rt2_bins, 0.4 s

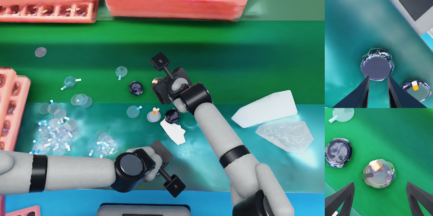R 598 -106 47, 47 40 -79, 65 -76 0, 67. L 337 -77 38, 0 1 -100, -70 72 0, 23. Camera 257 -121 794, 32 2 -95, 1 -100 -2

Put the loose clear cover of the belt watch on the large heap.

0 128 128 128 128 128 128 60 126 125 122 128 129 128 188
